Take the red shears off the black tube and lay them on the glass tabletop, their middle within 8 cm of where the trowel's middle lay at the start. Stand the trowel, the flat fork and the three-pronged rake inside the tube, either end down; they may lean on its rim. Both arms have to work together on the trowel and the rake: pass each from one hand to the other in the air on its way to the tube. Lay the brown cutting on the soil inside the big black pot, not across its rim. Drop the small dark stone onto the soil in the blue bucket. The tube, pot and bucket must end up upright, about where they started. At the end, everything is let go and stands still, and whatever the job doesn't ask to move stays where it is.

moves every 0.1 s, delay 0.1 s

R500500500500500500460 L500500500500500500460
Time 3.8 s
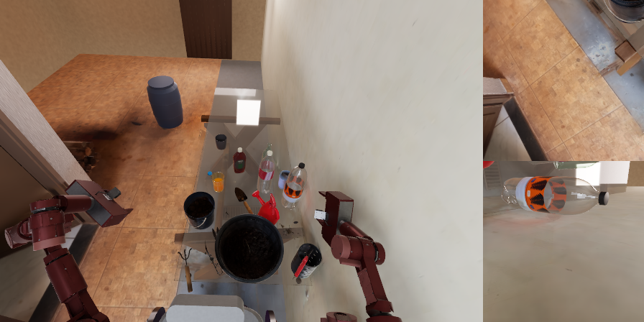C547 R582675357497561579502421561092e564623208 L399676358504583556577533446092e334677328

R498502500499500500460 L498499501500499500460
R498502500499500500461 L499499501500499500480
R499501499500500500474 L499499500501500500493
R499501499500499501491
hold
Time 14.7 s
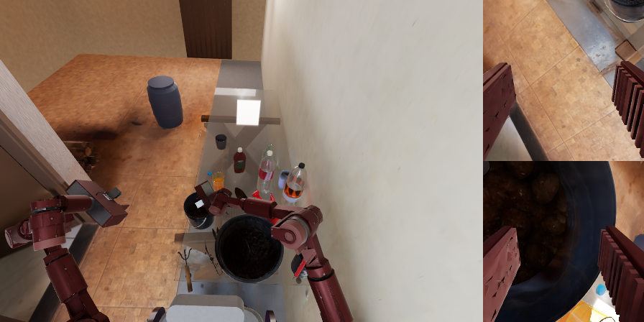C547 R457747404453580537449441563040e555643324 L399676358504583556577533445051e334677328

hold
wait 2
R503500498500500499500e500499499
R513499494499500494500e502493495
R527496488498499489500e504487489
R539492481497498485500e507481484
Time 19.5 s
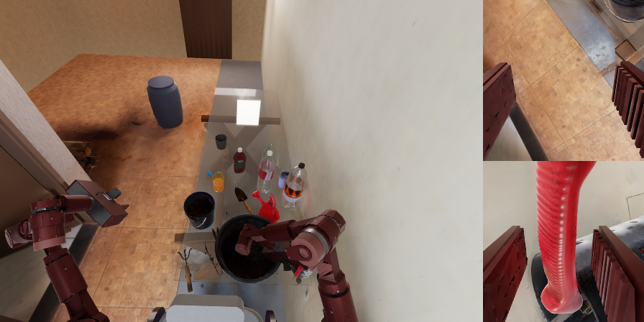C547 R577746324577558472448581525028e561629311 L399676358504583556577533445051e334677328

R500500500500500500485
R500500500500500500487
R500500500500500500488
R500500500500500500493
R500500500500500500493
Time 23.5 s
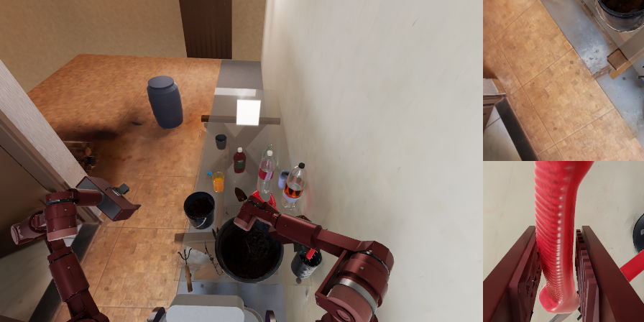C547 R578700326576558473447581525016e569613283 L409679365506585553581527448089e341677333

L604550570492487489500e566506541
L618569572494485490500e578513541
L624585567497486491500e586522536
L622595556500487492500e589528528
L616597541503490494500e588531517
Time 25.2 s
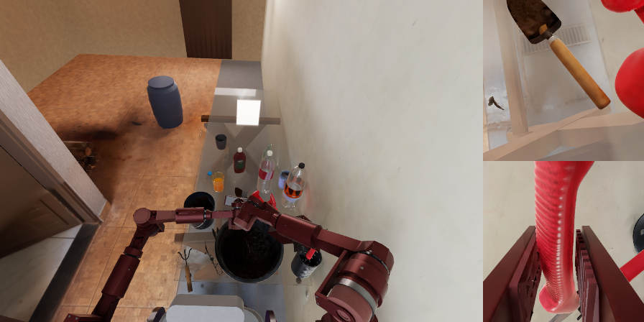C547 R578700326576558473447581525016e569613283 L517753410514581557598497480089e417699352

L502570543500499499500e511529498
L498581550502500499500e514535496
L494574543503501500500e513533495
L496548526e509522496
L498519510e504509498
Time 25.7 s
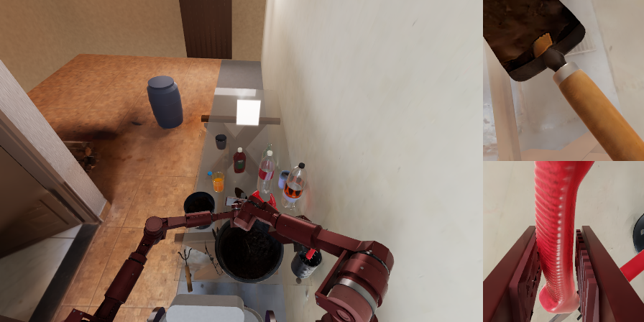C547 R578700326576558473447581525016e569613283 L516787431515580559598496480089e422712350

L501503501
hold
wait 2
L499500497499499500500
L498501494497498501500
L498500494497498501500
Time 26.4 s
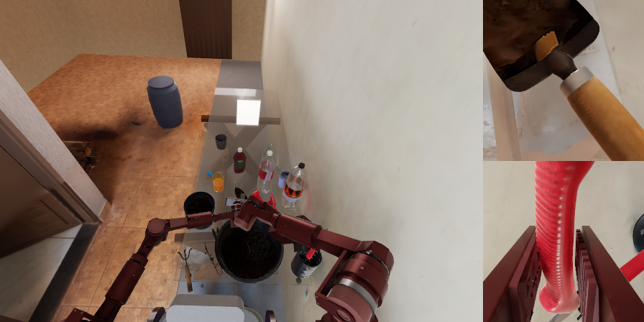C547 R578700326576558473447581525016e569613283 L516790432514580558598497480089e423714350

L498500494497498500500
L498500495
L499500496498499500500
L500500497498499500500
L499500497498498501500
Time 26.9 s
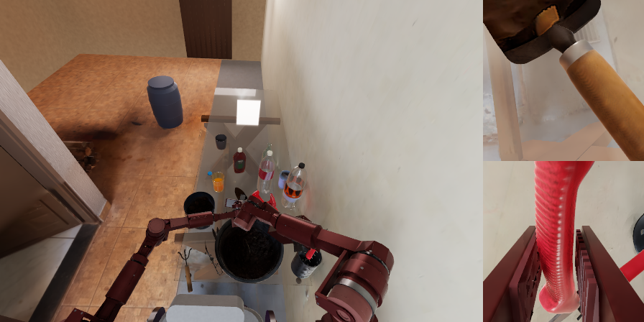C547 R578700326576558473447581525016e569613283 L515790429512583555598497483089e424713350

L499500496
L500500497499499500500
L499500498
L499500498498499500500
L499500498
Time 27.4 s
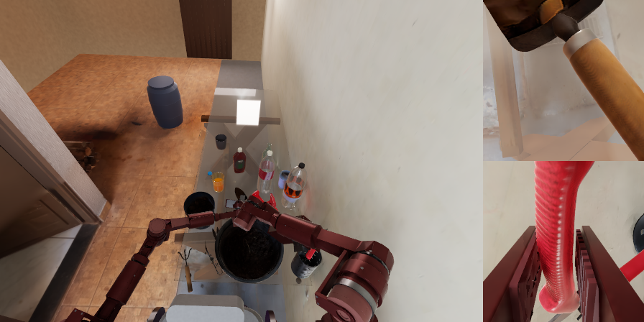C547 R578700326576558473447581525016e569613283 L515790428510584553599497485089e425713349

L500500497
L499500497499499500500
L499500498
L500500498499499500500
L499500498498499501500
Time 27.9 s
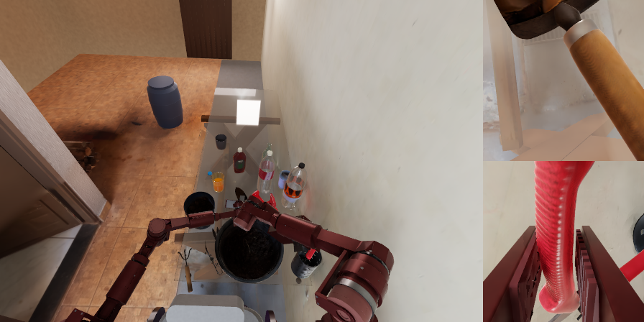C547 R578700326576558473447581525016e569613283 L514790426509585551599497487089e425713349

L499500498
L500500498499499500500
L499500498
hold
hold
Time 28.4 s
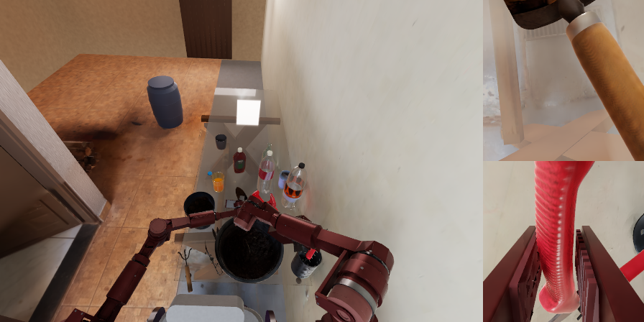C547 R578700326576558473447581525016e569613283 L514790425508586550599498488089e426713349

hold
hold
L500500500499500500491
L500500500499500500491
L500500500500500500482
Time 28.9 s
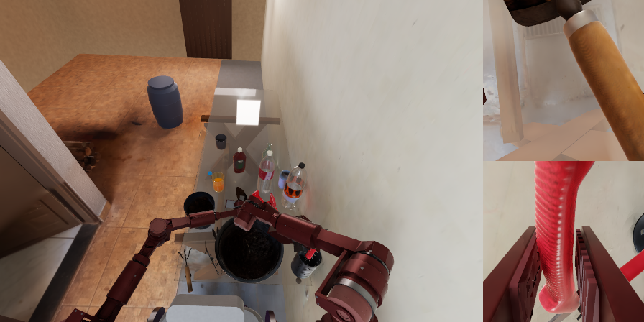C547 R578700326576558473447581525016e569613283 L514790425508587549599498488083e426712349

L500500499500500500482
L500500500500500500482
L500500500500500500482
L500500500500500500482
L500500500500500500482
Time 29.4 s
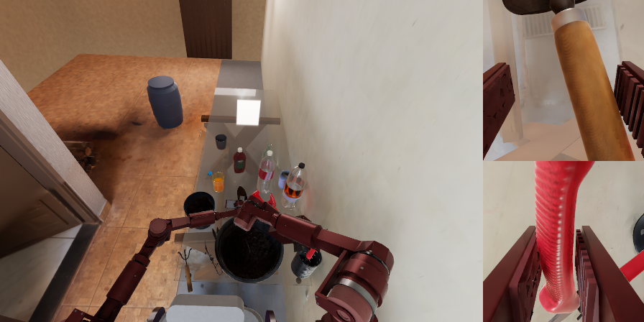C547 R578700326576558473447581525016e569613283 L514790425508587549599497488048e426712349

L500500500500500500482
L500500500500500500482
L500500500500500500482
L500500500500500500484
L500500500500500500486
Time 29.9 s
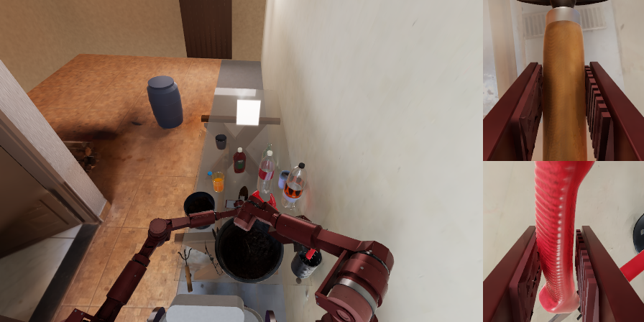C547 R578700326576558473447581525016e569613283 L514790425508587549599498488020e426712349

L500500500500500500491
L500500500500500500491
L500500500500500500491
hold
hold
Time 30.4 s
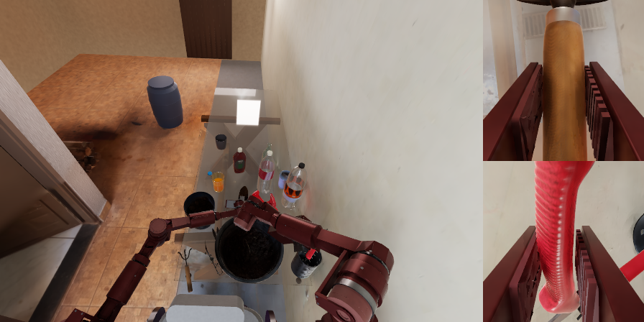C547 R578700326576558473447581525016e569613283 L514790425508587549599498488020e425712349

hold
L497492497499502501490e494496502
L489470489497507503490e479487507
L481441480495514504490e462478511
L474417473496519504490e450472511
L469407471500521503490e447471508
L469416474502519503490e455475504
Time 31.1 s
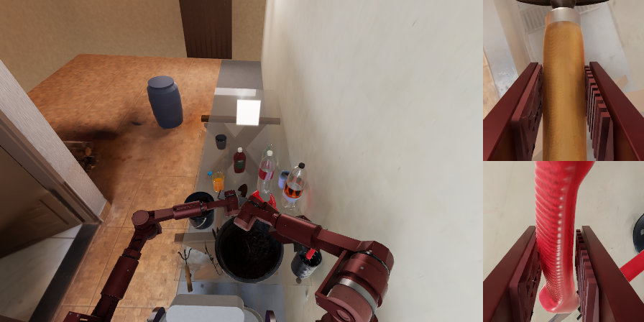C547 R578700326576558473447581525016e569613283 L505763415513590541593503464020e411703353

L477445484502512502490e472484501
L491478495501504501490e489494500
L498496500
hold
hold
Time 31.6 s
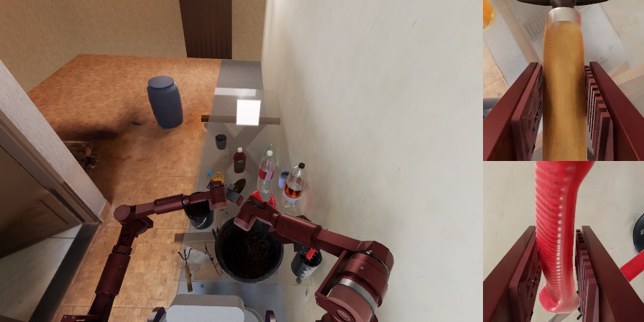C547 R578700326576558473447581525016e569613283 L497743409517590541587506451020e399697354

hold
L498499499499498499490e498499500
L490496497497493498490e494494500
L481492494494487498490e490487499
L474488490492483497490e486481498
L468485486491479496490e482477497
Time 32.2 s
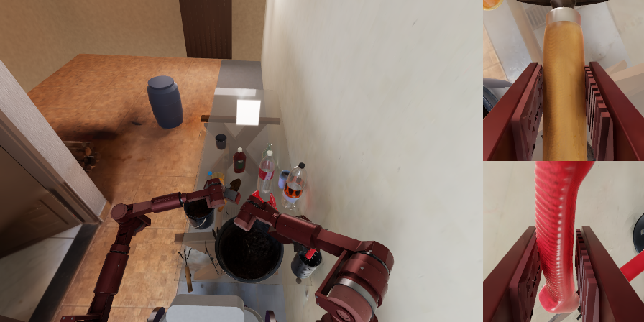C547 R578700326576558473447581525016e569613283 L492741407514592537593501464020e397693354

L464482482490475496490e480474495
L463479479489474497490e481472493
L465477477489475497490e481472492
L467477477490475498490e481474491
L470478478492477499490e483477491
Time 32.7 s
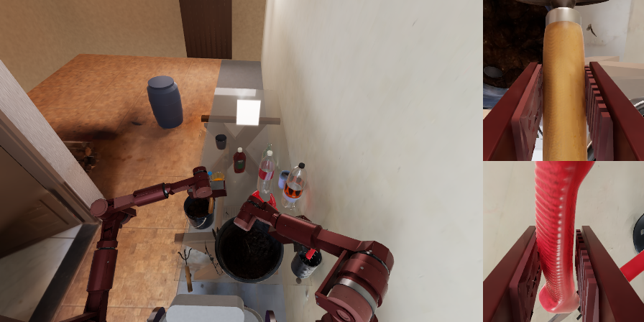C547 R578700326576558473447581525016e569613283 L473730397505597522599492512020e386680351

L476482479493482499490e484481492
L482486484495487499490e487486493
L490491490497492499490e492492496
L496496497499497500490e497497498
hold
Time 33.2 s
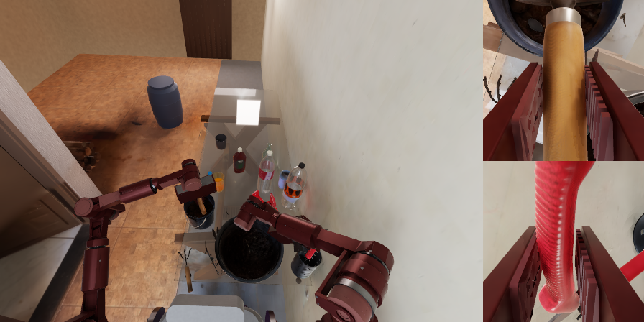C547 R578700326576558473447581525016e569613283 L462723388501599513592494538020e380672348

hold
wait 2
L498500499499498499490e498500500
L493499496497492498490e493500498
L488498493493485496490e488499497
L483497491490479495490e483499496
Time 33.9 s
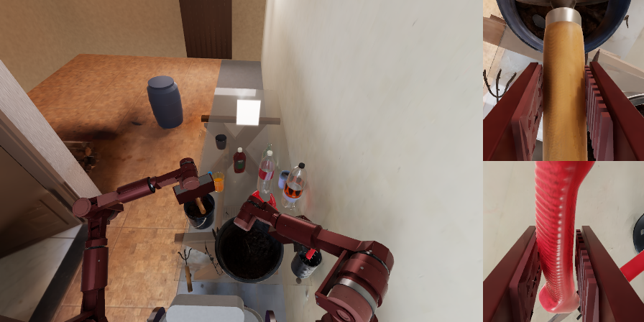C547 R578700326576558473447581525016e569613283 L460723388502600510588493546020e378671348

L480495489488475494490e480499494
L479493487487473494490e477499493
L480491485486472494490e477499492
L481489486486473494490e477499491
L484488487487476495490e480500492
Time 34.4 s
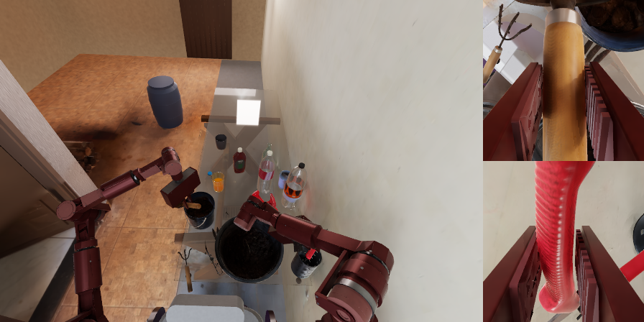C547 R578700326576558473447581525016e569613283 L450719381513599489554502584020e367671345

L487489489488480496490e483500493
L490491492490485497490e487500494
L494494495495491499490e493500497
L498497498498497500490e497500499
hold
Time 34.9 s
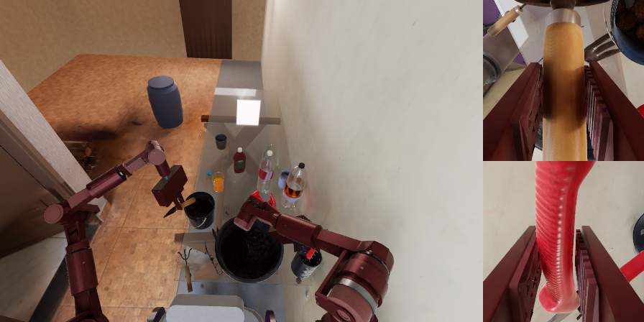C547 R578700326577558473447581525016e569613283 L444715377522595477528516595020e360671342

hold
hold
hold
R491503509502497503490e501500501
R464508535508491512490e502502508
